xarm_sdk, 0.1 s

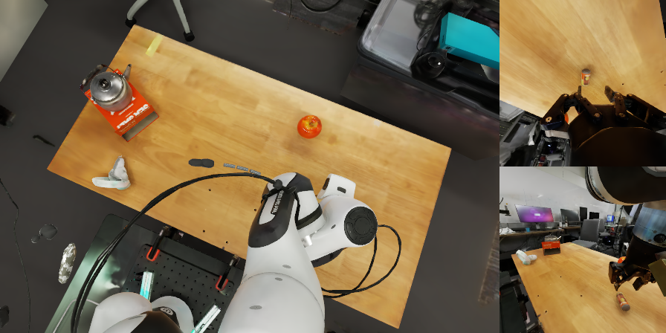R 456 -222 98, 16 17 -97, -74 67 0, 55. Camera 294 -115 990, 21 9 -97, 41 -91 0
arm.set_servo_cartesian([455.5, -221.8, 97.5, -179.8, 13.4, -132.0])
arm.set_gripper_position(565)

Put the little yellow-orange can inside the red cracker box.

arm.set_servo_cartesian([462.5, -227.9, 69.9, -180.0, 15.1, -130.1])
arm.set_gripper_position(563)
